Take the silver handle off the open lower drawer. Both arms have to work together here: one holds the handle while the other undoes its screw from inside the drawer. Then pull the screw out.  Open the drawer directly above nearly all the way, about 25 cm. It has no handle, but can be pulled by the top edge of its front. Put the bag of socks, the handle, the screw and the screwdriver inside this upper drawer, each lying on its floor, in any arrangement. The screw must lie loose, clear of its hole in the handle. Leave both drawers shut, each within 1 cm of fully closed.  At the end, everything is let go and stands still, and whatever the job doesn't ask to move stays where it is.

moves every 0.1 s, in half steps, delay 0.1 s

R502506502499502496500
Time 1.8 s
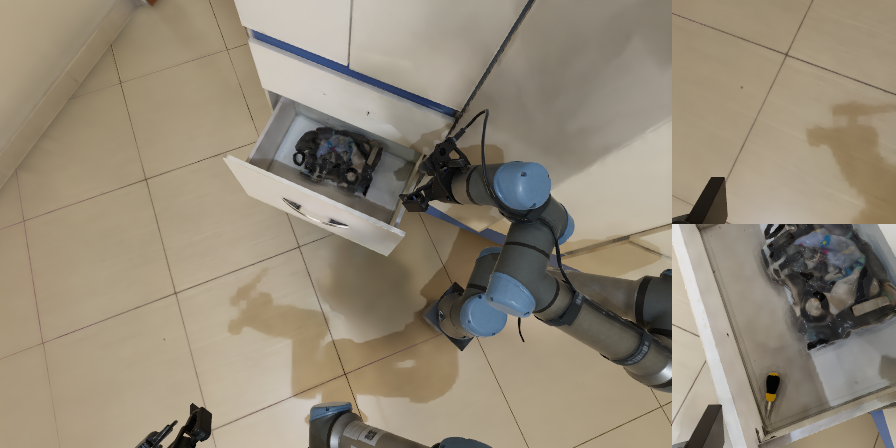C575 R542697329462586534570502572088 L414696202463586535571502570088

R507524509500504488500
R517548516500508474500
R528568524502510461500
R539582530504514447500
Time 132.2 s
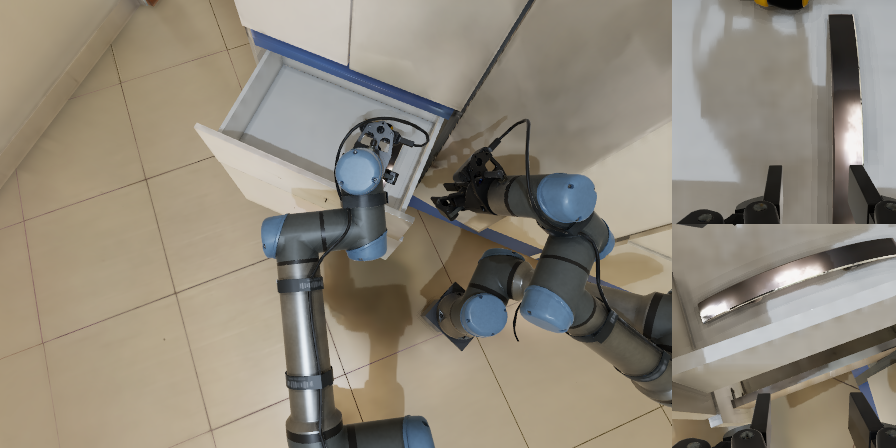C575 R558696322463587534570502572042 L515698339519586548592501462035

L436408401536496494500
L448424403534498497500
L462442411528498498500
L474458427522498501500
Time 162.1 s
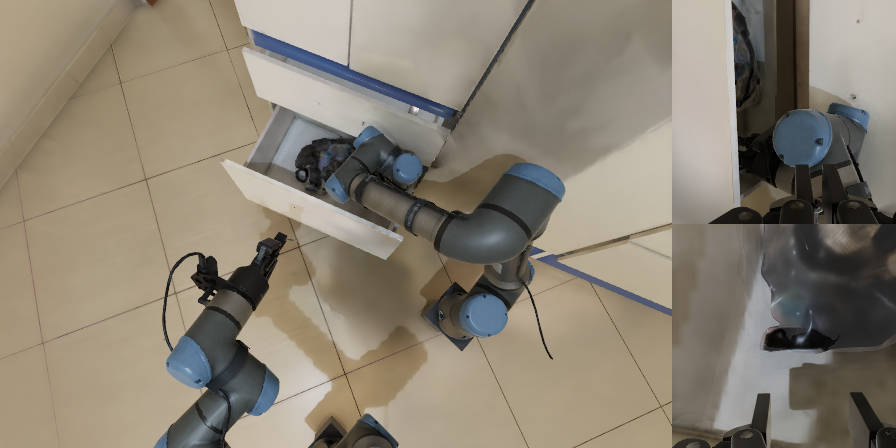C575 R539788358495599516514484598036 L466688295537550579521413545008

R498532500
R498534500
R498534500
R498534498
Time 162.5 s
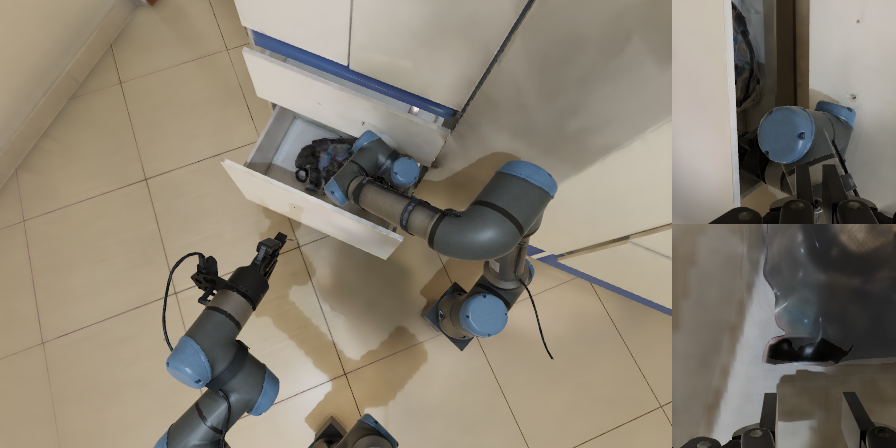C575 R539794358495598516514484598035 L466688295537550579521413545008

R498524498
R494524501502494498500
R488524502502486498500
R490522502502486498500
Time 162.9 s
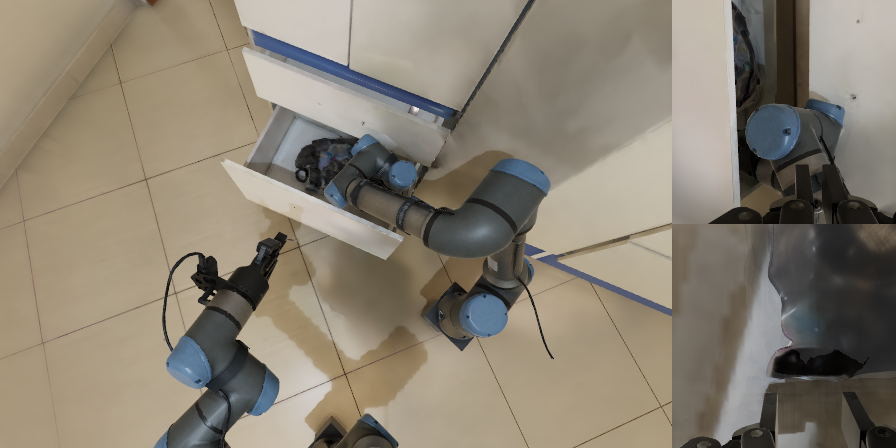C575 R538799358495598517510484598035 L466688295537550579521413545008

R490510502502476500500
R488502502504466497500
R486500502506456497500
R486500504506456497500
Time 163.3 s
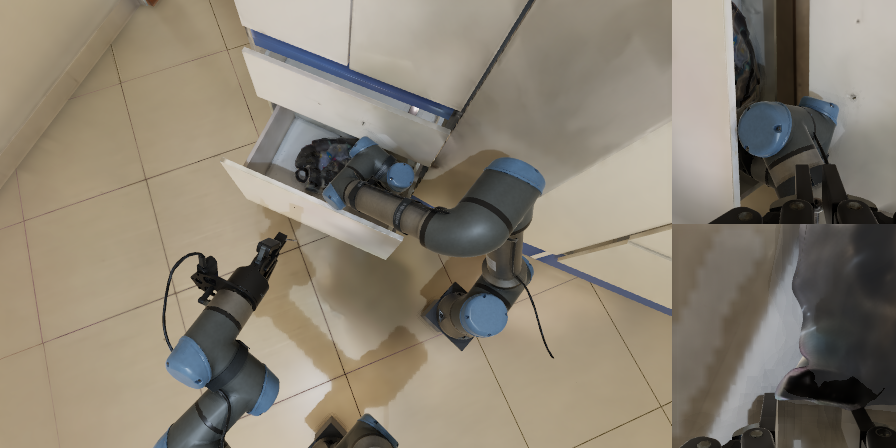C575 R536800358493598517494482598035 L466688295537550579521413545008

R485500506506456497500
R485498504506456497500
R485498504506456497500
R485500504504456497500
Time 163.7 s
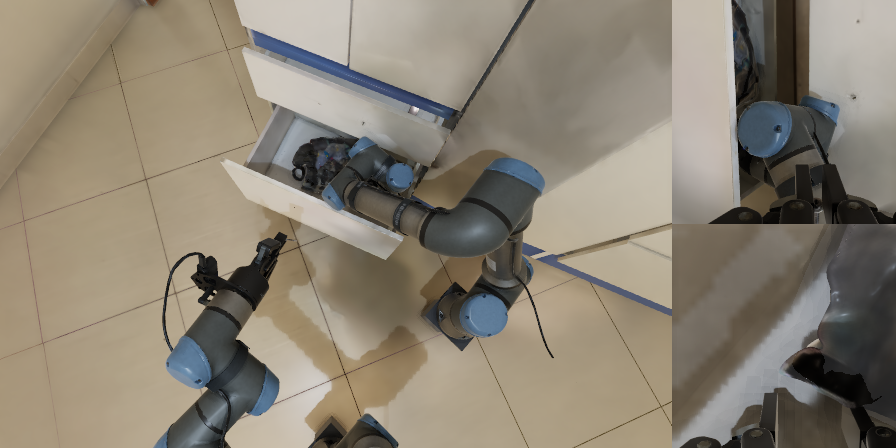C575 R534800359490598518467479592035 L466688295537550579521413545008

R483500505504456499500
R481500505506456499500
R474500502506460501500
R470500501506464501500
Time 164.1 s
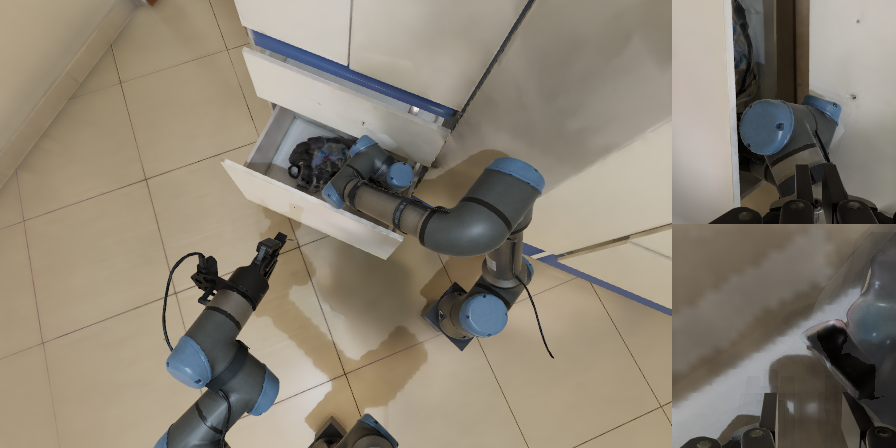C575 R530801360486597518440477577035 L466688295537550579521413545008

R470500501505472503500
R470500501506472501500
R470500501505472503500
R465500499505472503500
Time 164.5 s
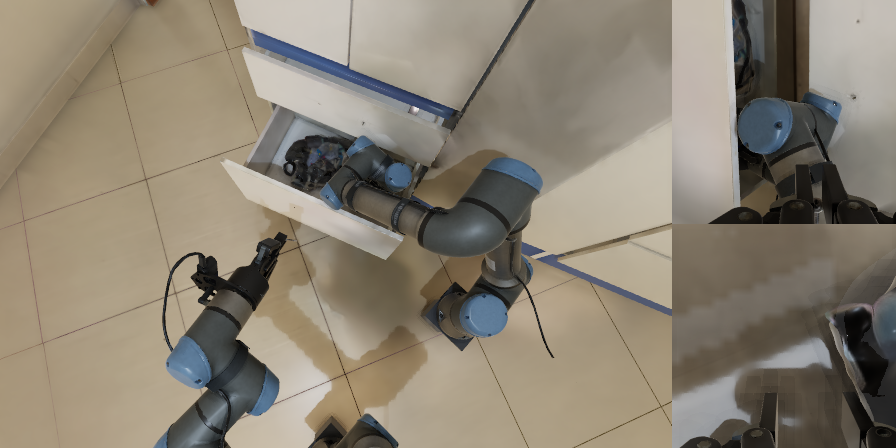C575 R525801360482597518427474563035 L466688295537550579521413545008

R478500499502482502500
R498500502502498500500
R515498506502506500500
R521498507500510502500
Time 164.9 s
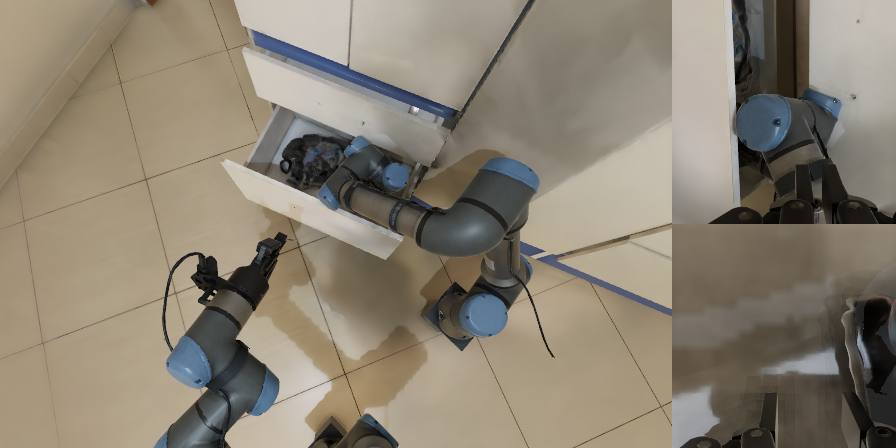C575 R523801360480596518424473559035 L466688295537550579521413545008

R517494507500508502500
R513496506500508502500
R507498509502512502500
R508498511502518502500
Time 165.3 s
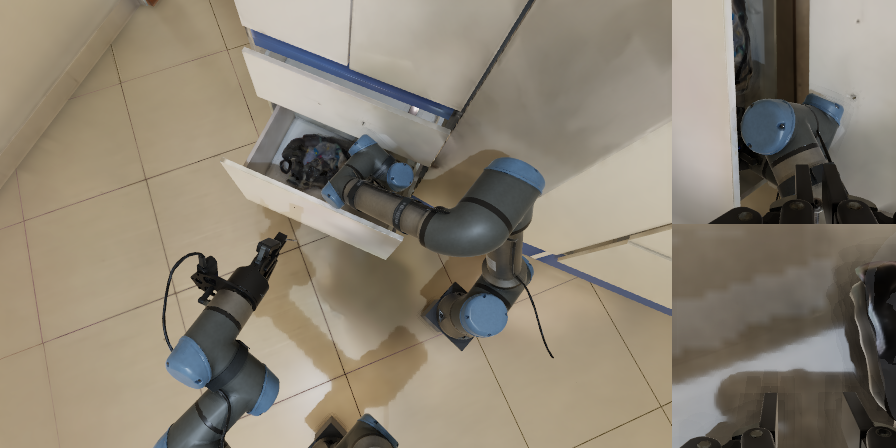C575 R526800361480596519427472562035 L466688295537550579521413545008

R506498513503520504500
R506498511503518504500
R504498512502516502500
R504498510500514502500
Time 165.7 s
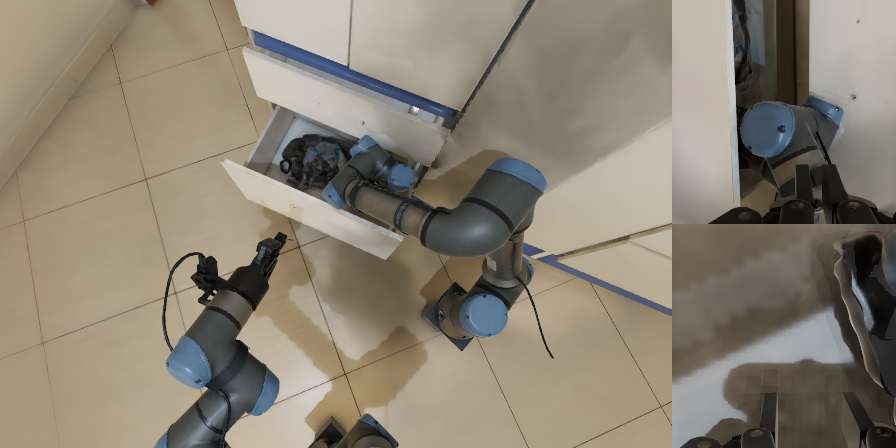C575 R527801363481595523436470571035 L466688295537550579521413545008

R501498508500514502500
R503500508500512502500
R503500508502512502500
R503502508502510500500
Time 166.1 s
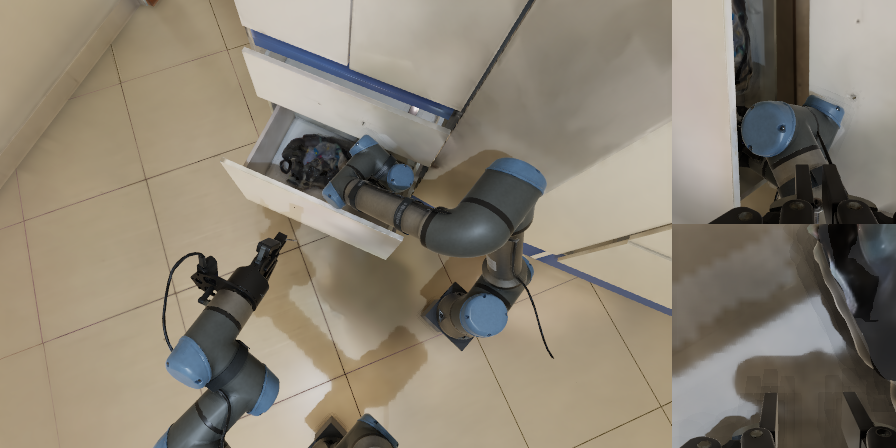C575 R528800365482595525442469576035 L466688295537550579521413545008

R501500506500508500500
R501500506500506500500
R501500506500508502500
R503500506500508502500
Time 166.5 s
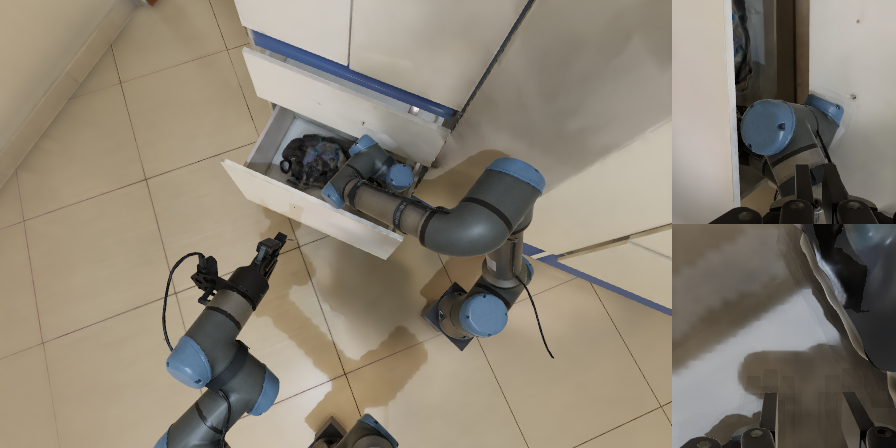C575 R528800366483595526446469578035 L466688295537550579521413545008

R503500506500510502500
R503500506500508500500
R503500506502508502500
R503500506502508500500
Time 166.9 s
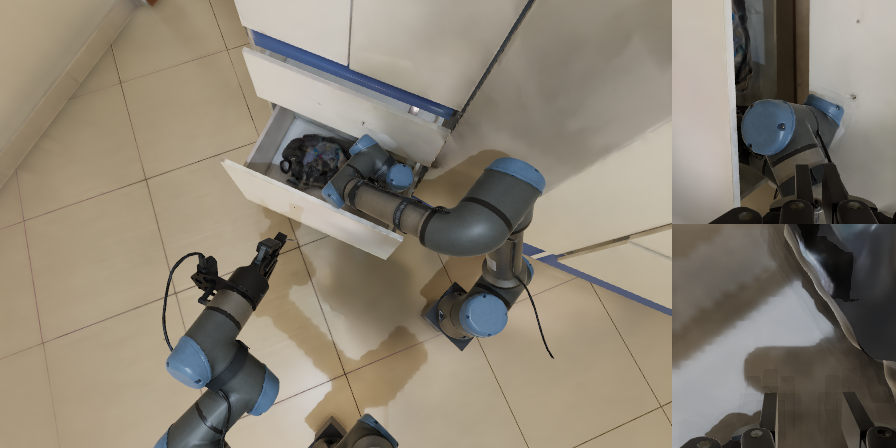C575 R528800367484595527451468581035 L466688295537550579521413545008

R503500504502508502500
R501498506500508502500
R501500504500506502500
hold
